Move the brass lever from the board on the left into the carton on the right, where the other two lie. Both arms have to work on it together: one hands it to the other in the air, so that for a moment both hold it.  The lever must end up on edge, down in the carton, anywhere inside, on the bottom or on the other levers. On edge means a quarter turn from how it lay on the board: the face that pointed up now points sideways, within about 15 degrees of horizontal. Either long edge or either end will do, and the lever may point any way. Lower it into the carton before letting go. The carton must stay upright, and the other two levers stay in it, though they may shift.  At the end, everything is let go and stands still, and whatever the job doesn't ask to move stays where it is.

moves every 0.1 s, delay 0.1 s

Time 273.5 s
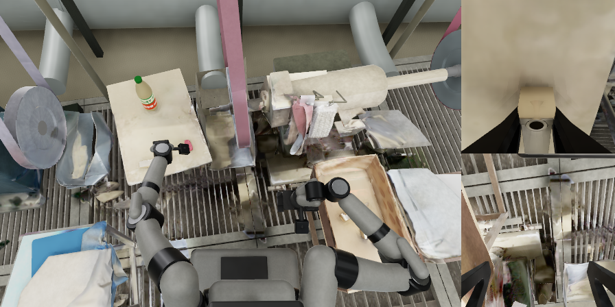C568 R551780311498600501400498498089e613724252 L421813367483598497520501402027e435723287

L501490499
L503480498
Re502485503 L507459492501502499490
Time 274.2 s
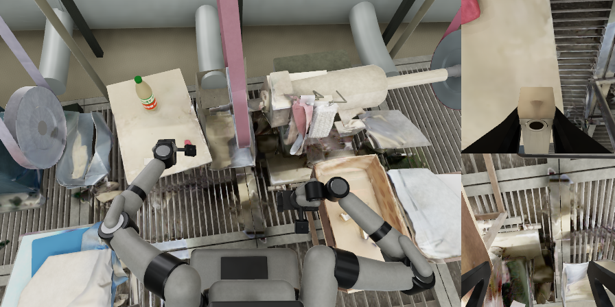C568 R551779311498600501400498497089e614720253 L434794360489599505505506400027e420709277

R494498500499500504500e501481504 L538479466512526492490
R486493502499500509494e501481505 L540482466512527492490
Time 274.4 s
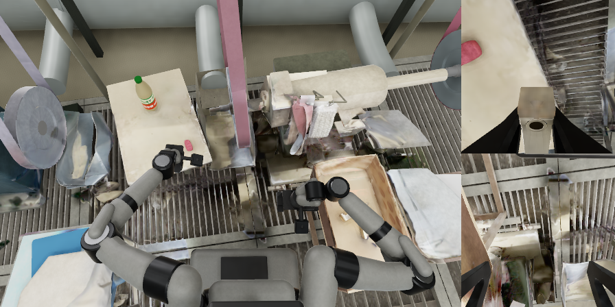C568 R550779311496600501400496497089e614719253 L443790352497599514487513402027e414703269

R484487507501501511494 L542479469513527491490
R477482510501501515489 L544478470513527491490
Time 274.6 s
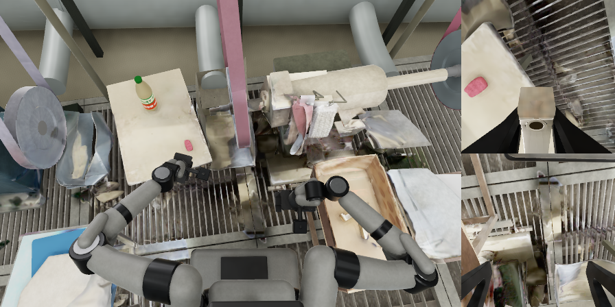C568 R547778311490599500401490497085e614716254 L453787345508597521470522407027e411699263

R469481506499500520493 L543478471514528492490
R466479507499499522489 L545479470513528492490
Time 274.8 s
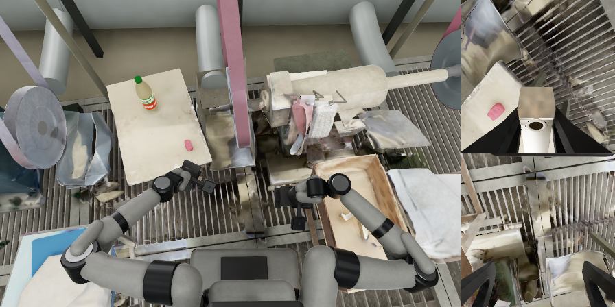C568 R543775313479598501402479499078e614717254 L463784338520594526454533417027e409696258

R465479506499499521492 L546479470513528491490
R465479505499499521488 L547479470513528491490
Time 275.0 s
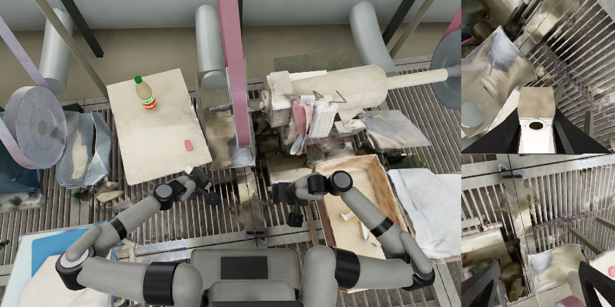C568 R536771315466594500406466499071e613719255 L473780331532590529441543431027e408694255

R465478506500498522493 L548480469513528491490
R468480505499499520490 L549481468513528490490
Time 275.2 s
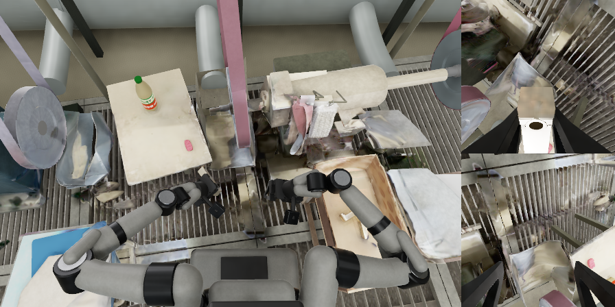C568 R530766317453588501412453499063e612722256 L483777325543585529432552448027e407693254

R469483503498499519494e493513506 L550481467513528490490
R475485502499499515493 L546483469511526491490
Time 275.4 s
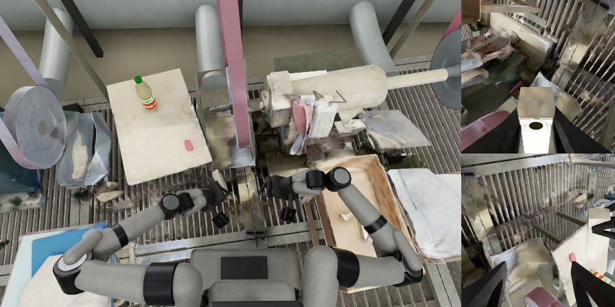C568 R524762318442581500419442500057e610726257 L492773318555579527428561467027e407694253

R480489501500498512500 L544484472510524492490
R486491500500498508500 L532487480508517494490
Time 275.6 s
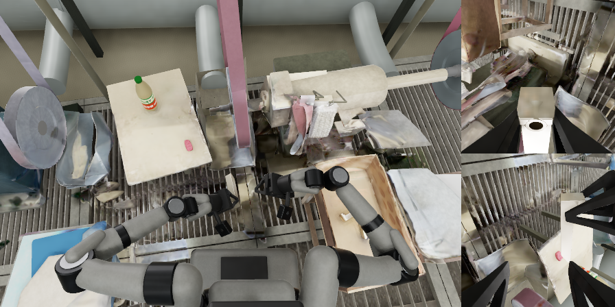C568 R520760319434575500425434500053e609728258 L501771312563574523427567485027e408695254

R490495500500499506500 L522491486505511495490e505498508
R494498498500499503500 L510495494502505497490e504495505
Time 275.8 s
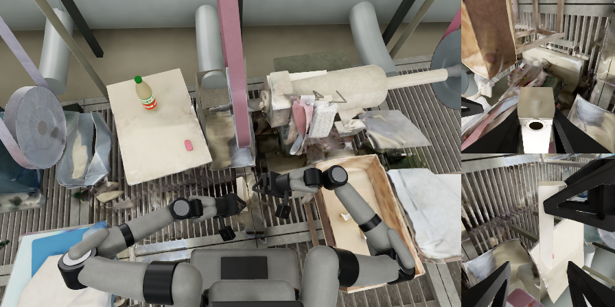C568 R518758320431572500428431500052e608730259 L506769308568571519429570495027e408696256

R496500497 L505494501502502499490
R497500498 L500495507
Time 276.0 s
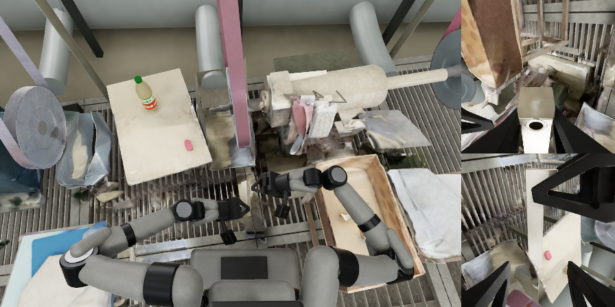C568 R517758320430571499429430500052e608730259 L509769306570570516430571497027e409695257

R497500498 L500496505
R498500498 L501496505
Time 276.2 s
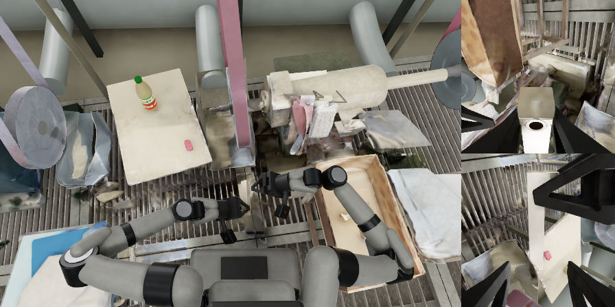C568 R517758320430571499429430500052e608730259 L508769306570570516430571498027e409695257

R498500498 L501496504
R499500498 L501497504
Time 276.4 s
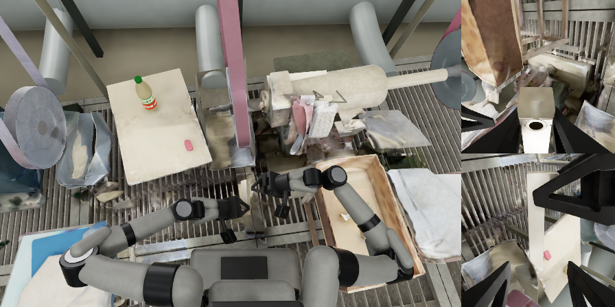C568 R517758320429571499429429500052e608730259 L508768307570570517430571498027e409695257

L500499502
hold
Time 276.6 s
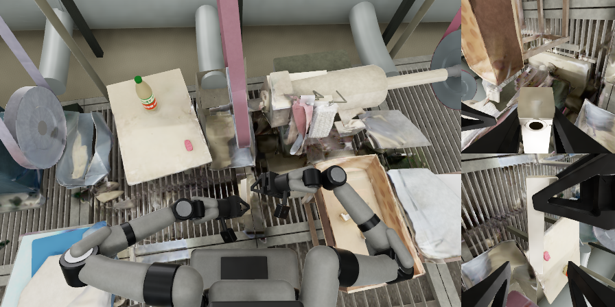C568 R516758319429570499430429499052e608730259 L508768307570569517430571498027e409695257

hold
hold
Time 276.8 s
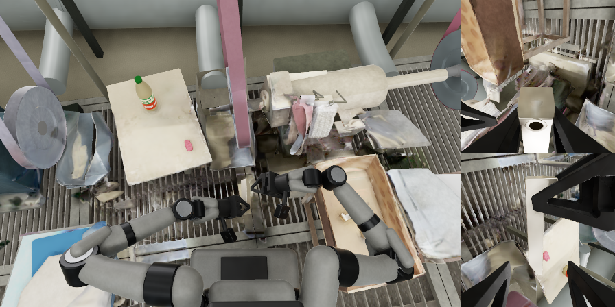C568 R516758319429570499430429499052e608730259 L509768307570569517430571498027e409695257

R493508500
R487516500499500500500
R481521500
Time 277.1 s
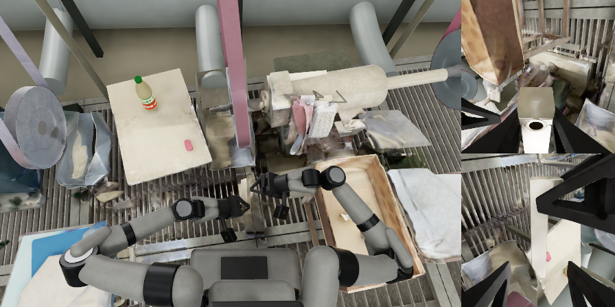C568 R515760319430571499429430498052e607731259 L509768307570569517430571498027e409695257

R480522501499502500500
R483518501
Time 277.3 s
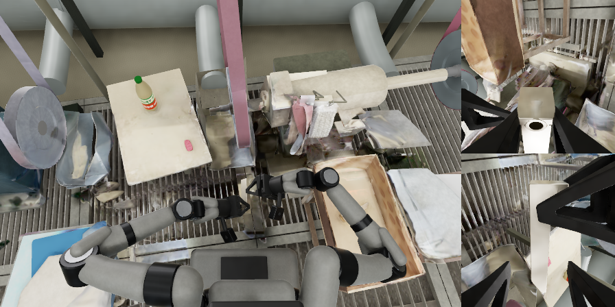C568 R512764319430571498429430498052e604736260 L509768307570569517430571498027e409695257

R487511501
R494506502499501501460
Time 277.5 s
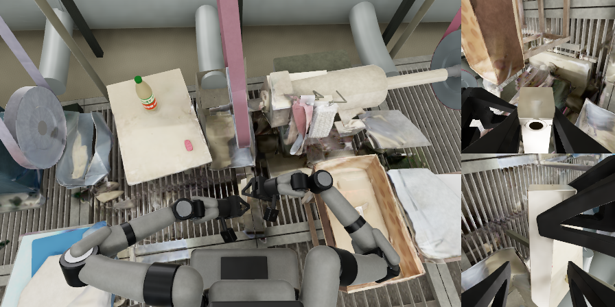C568 R509767319430571499429430499052e602739260 L509768307570569517430571499027e409695257

R497503502499501501460
R499501501499501500462
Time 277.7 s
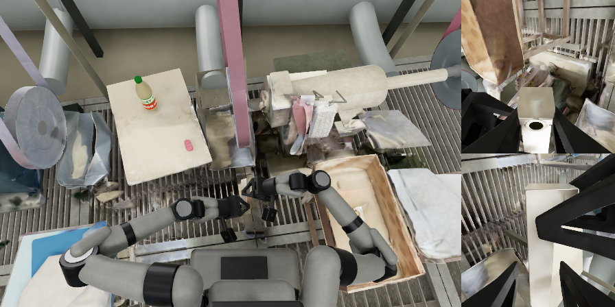C568 R508768319429570499430429499028e601740260 L509768307570569517430571499027e409695257

R499501501499501500481
R499501500500501500482
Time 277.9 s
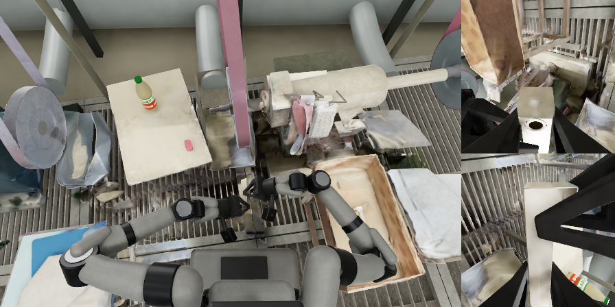C568 R508768319429570499430429499019e601740260 L509768307570569517430571499027e409695257

R499501500499501500482
hold
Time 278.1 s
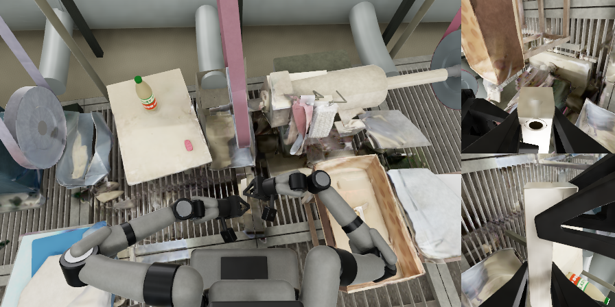C568 R508768319429570499430429500019e601740260 L509768307570569517430571499027e409695257

hold
hold
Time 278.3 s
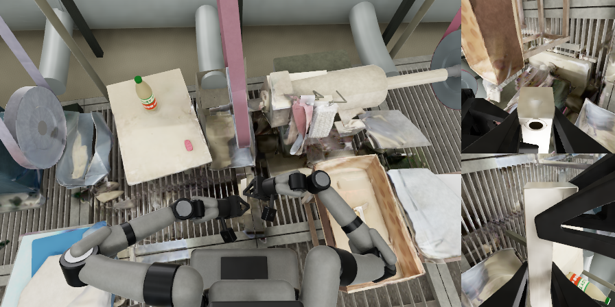C568 R508768319429570499430429500019e601741260 L508768307570569517430571499027e409695257

hold
L500500500500500500528
L500500500500500500528
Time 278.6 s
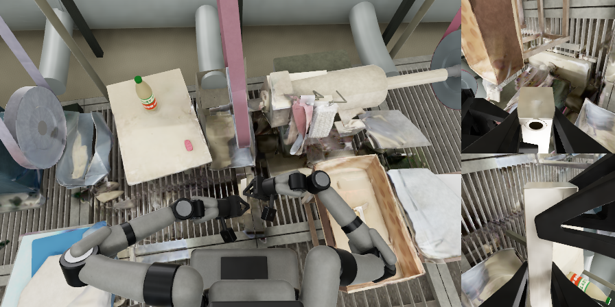C568 R508768319429571499429429500019e601741260 L508768308570569517430571499028e409695257

L500500500500500500524
R499497500 L500502497499500501506
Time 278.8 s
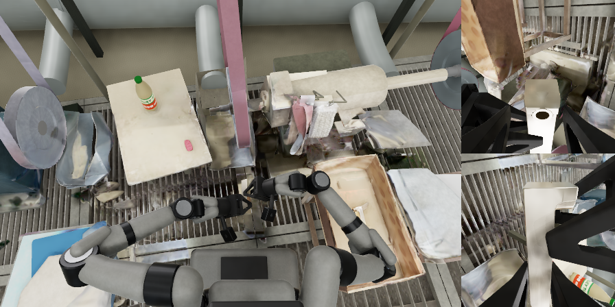C568 R508770319430572498428430501019e601741260 L508767308570569518430572499050e409695257

R499496501 L500503497
R499497501 L500502498
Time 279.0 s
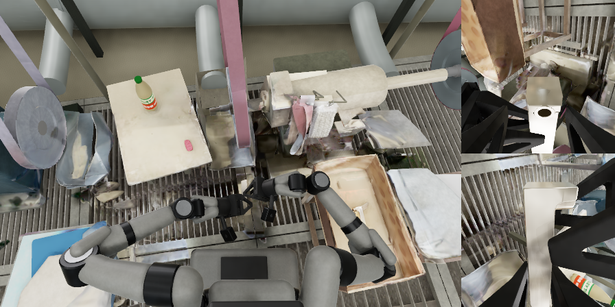C568 R508770319430571498429430502019e601741260 L508767308570569518430572499053e409695257

R500497501 L500502498
R500498501 L495497497
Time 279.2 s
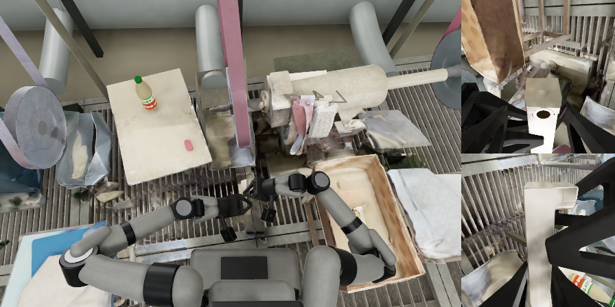C568 R508769319430571498429430502019e601741260 L508767308570569518430571499053e409695257

L491491496
R510499501500501498490 L479479494
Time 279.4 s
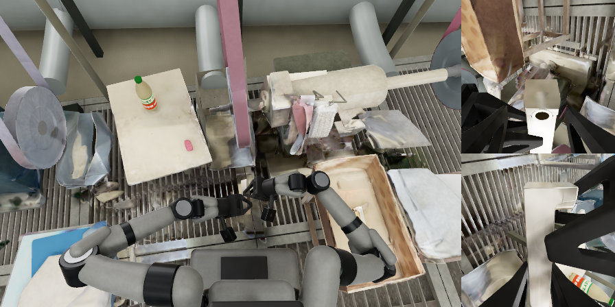C568 R508769319429571498429430501019e601741260 L508767308570569518429571499053e409694256

R520499503499502496490 L470470492
R540498505498505491490 L468469494
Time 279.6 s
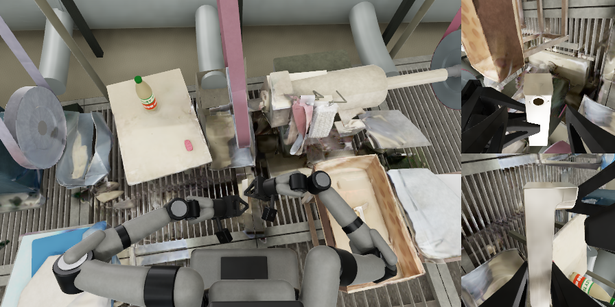C568 R510769320431572499428431502019e602739260 L503763306570570517429571499053e408689252

R555497506497507488490 L471471497
R568499509497508484490 L481479497
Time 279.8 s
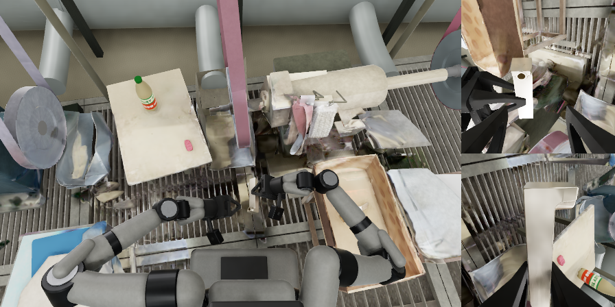C568 R518769321435576500425435506019e606734258 L497757305569570517429571499053e408683245

R569499509496508484490 L488486499
R570500508496509484490 L495493499e505489494
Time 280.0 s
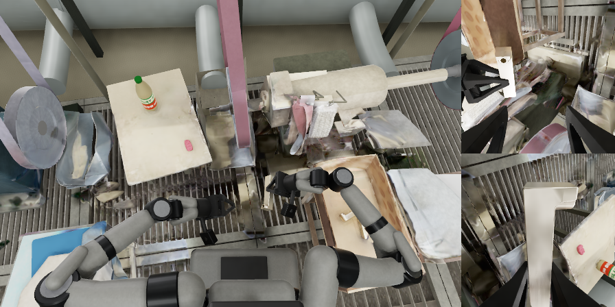C568 R531768323443582502419443512019e611724256 L493754304569570518429570499053e408680241

R572500508496509483490 L499496499e505492498
R571499507496508484490 L499496503
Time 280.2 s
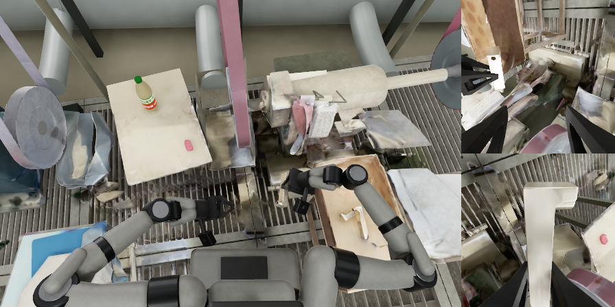C568 R545768325452588504414452519019e614715254 L493753303569570518429571498053e408678240

R571498508496509484490 L501495504
R572497509496509484490
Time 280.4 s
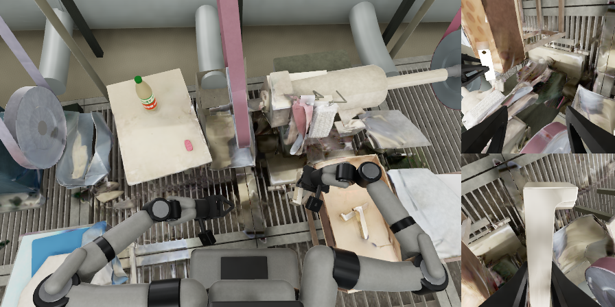C568 R559768327462592504411462525019e615708253 L493752304569570518429570500053e409677240

R570496509496509484490
R569496509496509485490
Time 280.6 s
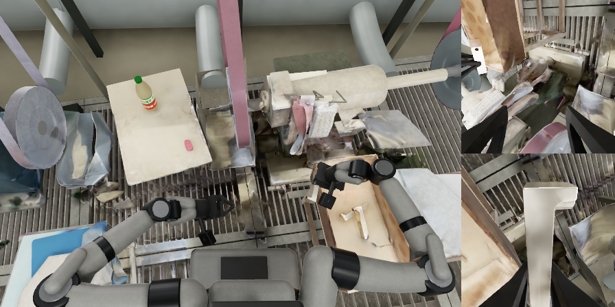C568 R573768329472596504409473532019e616704252 L493752304569570518429571499053e409677240

R569496508496508485490
R567508508496508486490
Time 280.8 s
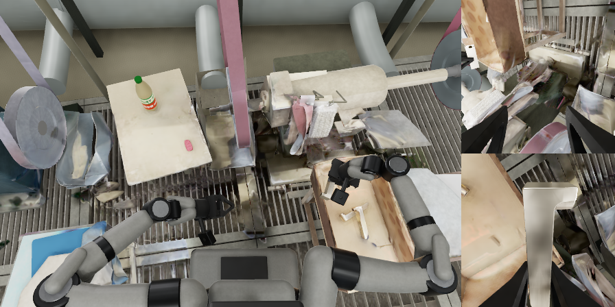C568 R588767331483599503409484538019e616702252 L493752304569570518429571499053e409677240

R561518508497507488490
R545533505498504491490 Le504495501
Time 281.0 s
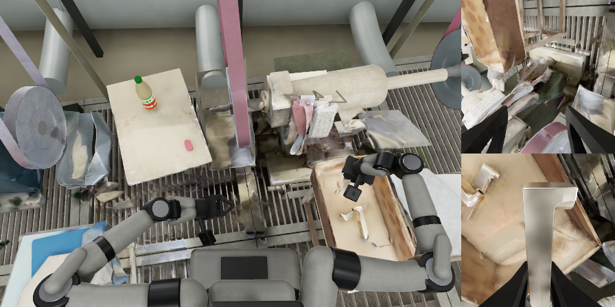C568 R601769333492600501410493544019e615704254 L493752304569570518429571499053e409677241

R531540504499502494490 Le505494501
R513533501
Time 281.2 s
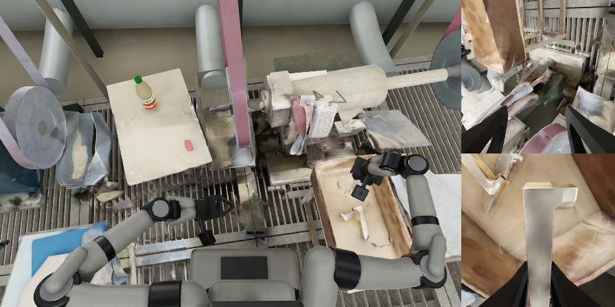C568 R610775335499600500412499547019e614710256 L493752303570570517430571499053e409677241

R505526498
R502511499 L500501498
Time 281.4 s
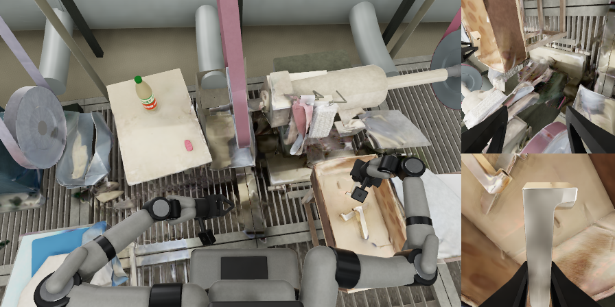C568 R612782334500600499412500547019e613715257 L493751304570570518429571500053e410676241

R504501501
R502499500 L500502498
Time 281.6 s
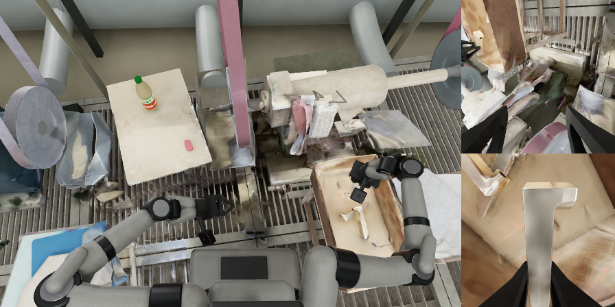C568 R612784335499600500411499546019e613717257 L493752304570570518429571499053e410676241

R503499500
R503500500
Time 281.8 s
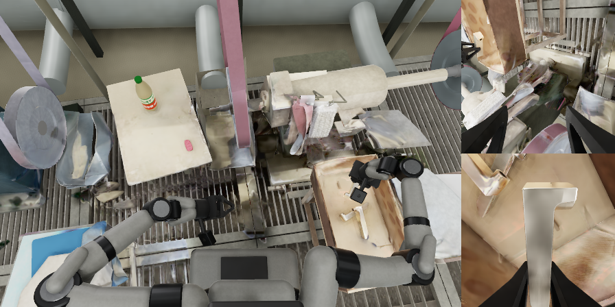C568 R612784335499600500411499546019e613717257 L493752303570570517429571499053e410676241

R503500500
R503499500
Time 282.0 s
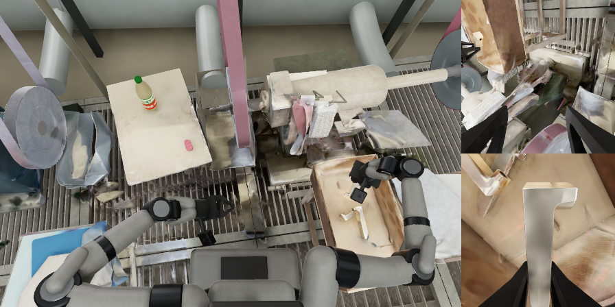C568 R612784335499600500411499546019e613717257 L493752303570570517429571499053e410676241

hold
hold
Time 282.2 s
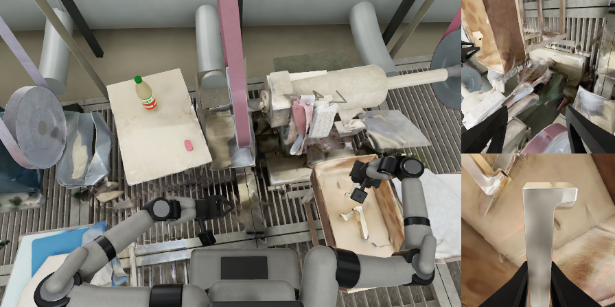C568 R612784335499600500411500546019e613717257 L493752303570570517429571499053e410676241

R501509500500501500504
R501518500
R499541497
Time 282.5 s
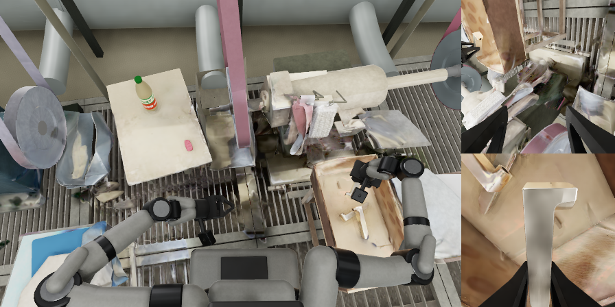C568 R613784335501600501412500547019e612718257 L493752303570570517429571499053e410676241

R497559495
R494562493498500502500
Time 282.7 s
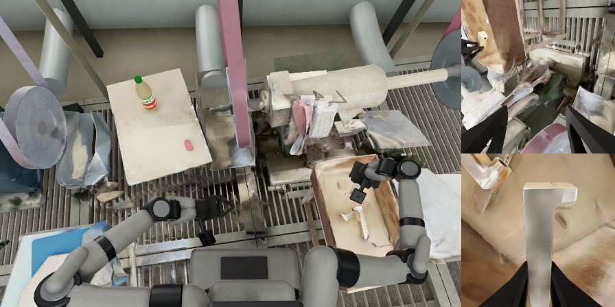C568 R615792336502600502412501547019e611724258 L493752303570570517429571499053e410676241

R492554494498500502500
R493534499
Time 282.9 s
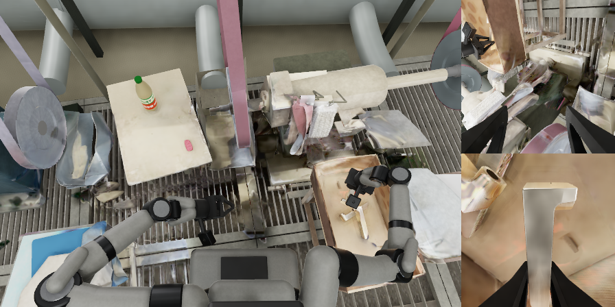C568 R615805333502600499412502547019e607732259 L493752303570570517429571499053e410676241

R495520502e494507505
R497514501e498500503
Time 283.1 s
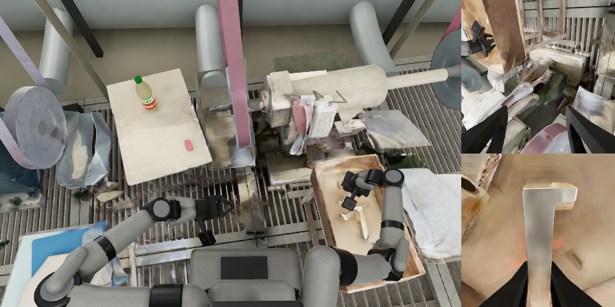C568 R613811334501600499412501547019e605736260 L493752303570570517429571499053e410676241

R500511501
R501506502
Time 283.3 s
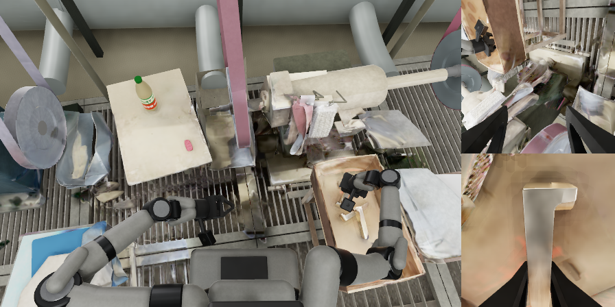C568 R613814333500600499411501546019e604736261 L493752303570570517429571499053e410676241

R499502502
R499502501
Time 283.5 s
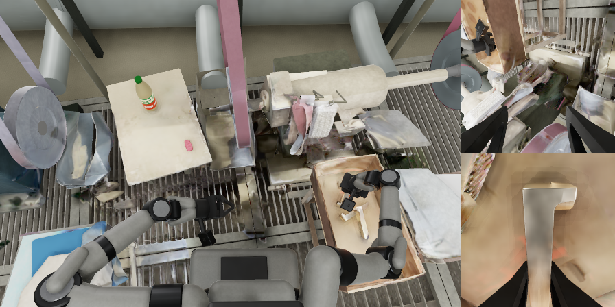C568 R613814333501600499411501546019e604737261 L493752303570570517429571499053e410676241

R499502500
R499502500
R498501500
R499502500
R500502500
hold
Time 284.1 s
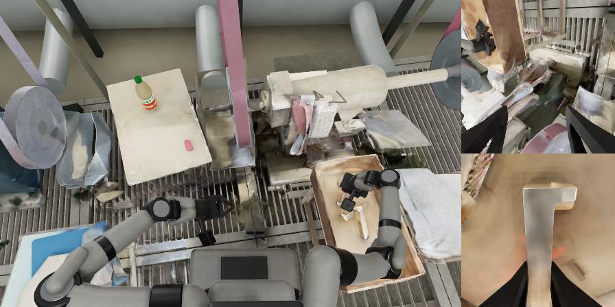C568 R613814334501600499412501547019e604737261 L493752303570570517429571499053e410676241

hold
hold
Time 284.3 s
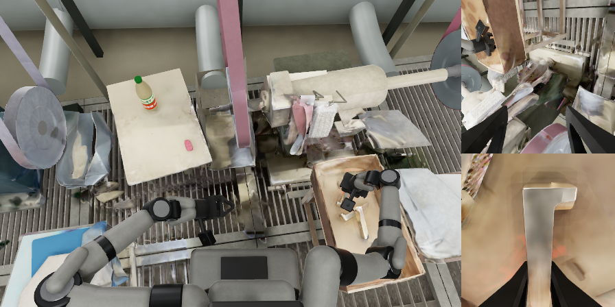C568 R613814334501600499412501547019e604737261 L493752303570570517429571499053e410676241

hold
R499501500500500501526
R499501500500500501526
